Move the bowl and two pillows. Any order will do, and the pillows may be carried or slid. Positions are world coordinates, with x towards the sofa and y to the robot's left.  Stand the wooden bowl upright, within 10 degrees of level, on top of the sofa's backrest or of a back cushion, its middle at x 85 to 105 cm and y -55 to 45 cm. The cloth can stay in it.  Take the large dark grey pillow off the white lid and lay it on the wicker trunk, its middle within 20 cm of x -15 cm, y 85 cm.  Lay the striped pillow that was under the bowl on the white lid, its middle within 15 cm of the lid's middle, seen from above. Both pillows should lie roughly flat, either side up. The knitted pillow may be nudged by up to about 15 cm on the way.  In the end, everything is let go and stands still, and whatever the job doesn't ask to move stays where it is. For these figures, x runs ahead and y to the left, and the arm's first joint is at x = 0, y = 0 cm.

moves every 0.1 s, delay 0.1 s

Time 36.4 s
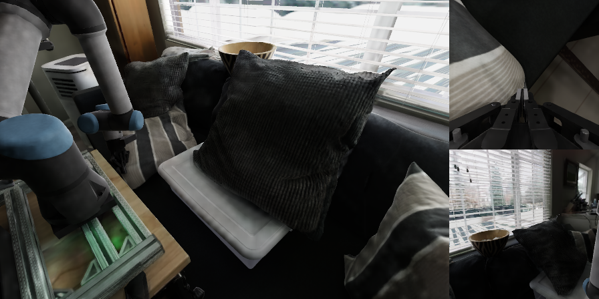C538 R374673435507594466485467407001

R477500519500504501499
R486500511
R492501505
R497501500
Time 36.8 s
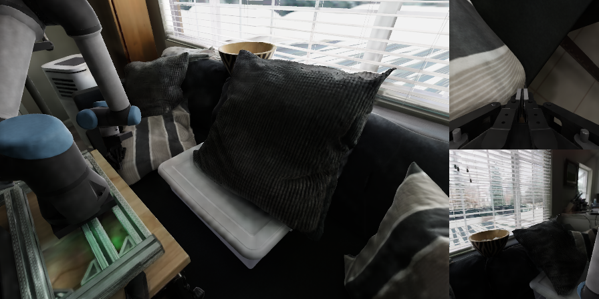C538 R369672439506594466482467407001

R498501501
R498500501
R498500501
hold
hold
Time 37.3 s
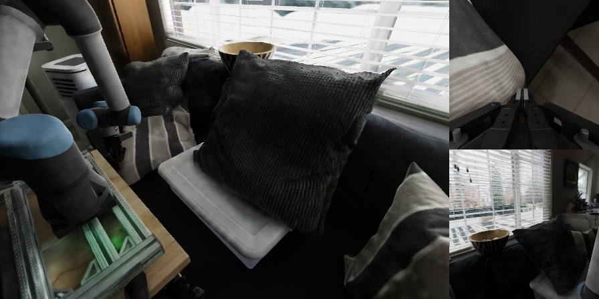C538 R368672439505594466482467407001

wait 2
R503488500
R506475500
R511460500
R514455500
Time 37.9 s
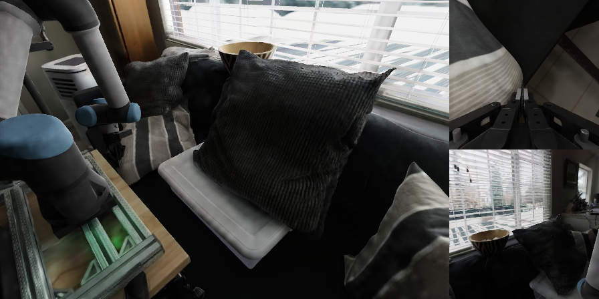C538 R369666439505594466482467407001

R524448499
R533444499
R542438498
R545436498
